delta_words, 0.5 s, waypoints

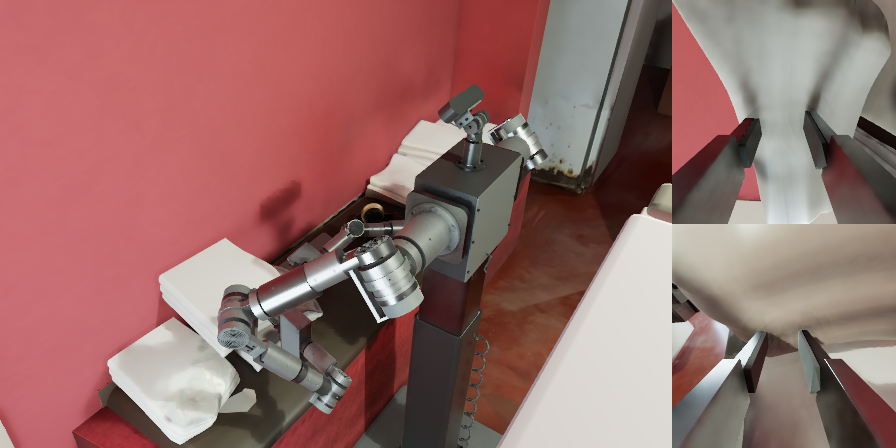R -156 1186 1379, -73 35 -58, -63 0 78, 25. L -185 1151 1236, -67 -4 75, -3 100 2, 30. Camera 1400, 0 56 83, 100 0 0

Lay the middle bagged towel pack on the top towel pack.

R left 27 up 5 near 33 ccw 3 L left 49 down 6 near 71 ccw 5 close 30
